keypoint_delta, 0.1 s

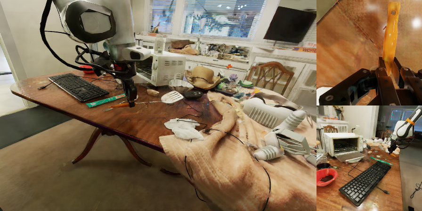R -86 240 474, 12 99 6, -45 0 89, 16. Camera 294, 4 45 89, 100 -9 0

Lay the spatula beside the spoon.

R487500492491500522497500488
